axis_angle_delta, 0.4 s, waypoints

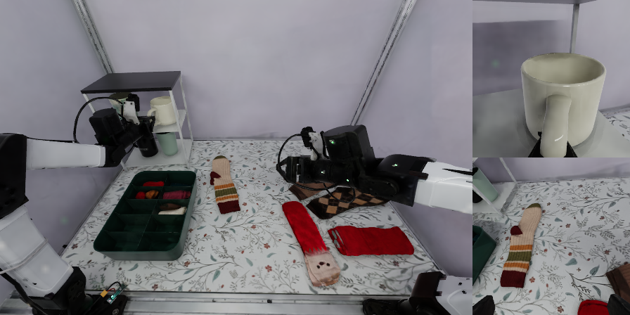R 307 -148 210, 70 46 -55, 35 -89 -29, 95. L 532 348 251, 97 -22 -5, -22 -98 0, 11. Camera -90 7 580, 77 2 -64, 2 -100 -1

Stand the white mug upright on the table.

right position: 0.0 0.0 0.0
left position: -15.5 0.4 1.3; rotation: -0.11 0.00 0.99 2.6; gripper: 0.0
